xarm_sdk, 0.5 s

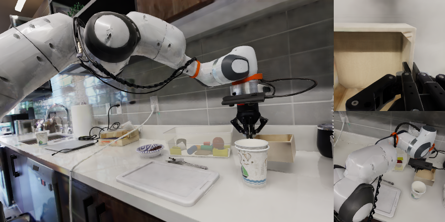R 688 -360 93, -2 -2 -100, 4 100 -2, 6. Camera 11 -502 268, 79 61 -5, 61 -79 -11
arm.set_servo_cartesian([688.2, -359.9, 92.8, -178.9, -1.1, 177.5])
arm.set_gripper_position(55)

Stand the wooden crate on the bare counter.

arm.set_servo_cartesian([686.4, -355.9, 73.2, -180.2, -0.2, 178.9])
arm.set_gripper_position(0)
